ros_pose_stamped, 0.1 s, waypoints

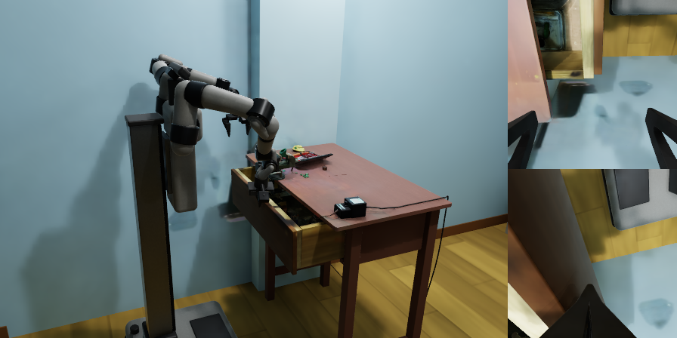R 290 -74 -50, 0 15 -99, -96 26 5, 0. L 327 278 160, 0 0 -100, -100 -1 0, 89. Camera -359 -1634 722, 35 87 -34, 93 -37 0
right_pose: {position: {x: 0.2899, y: -0.0743, z: -0.0497}, orientation: {x: -0.605, y: 0.793, z: 0.063, w: 0.045}}
right_gripper: {position: 0.0000}
left_pose: {position: {x: 0.3274, y: 0.2784, z: 0.1596}, orientation: {x: -0.709, y: 0.705, z: 0.001, w: 0.002}}
left_gripper: {position: 0.0889}

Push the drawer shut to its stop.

right_pose: {position: {x: 0.3179, y: -0.0772, z: -0.0481}, orientation: {x: -0.605, y: 0.793, z: 0.040, w: 0.061}}
left_pose: {position: {x: 0.3274, y: 0.2783, z: 0.1597}, orientation: {x: -0.710, y: 0.704, z: 0.001, w: 0.003}}
